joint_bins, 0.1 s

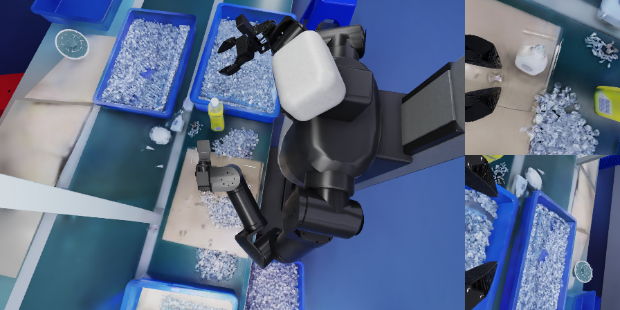R joints 18 -7 -28 -154 19 71 59, 381 -344 219, 80 19 -57, 25 -97 3, 92. L joints -11 23 -43 -118 -55 67 -84, 343 64 23, 9 -34 -94, -97 -25 0, 27. Camera 192 299 1047, 6 -30 -95, -98 -19 0

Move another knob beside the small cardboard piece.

128 128 128 128 128 128 128 255 129 128 129 129 129 126 131 77
